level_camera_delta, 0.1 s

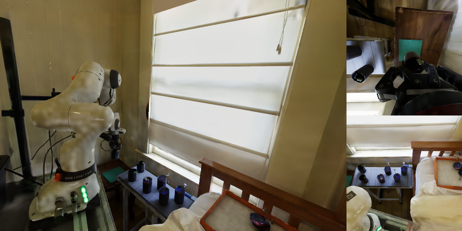R -450 601 1093, 1 100 1, -79 0 61, 62. Camera 556, 2 22 97, 100 -7 0

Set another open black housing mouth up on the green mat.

R492593518499503501460
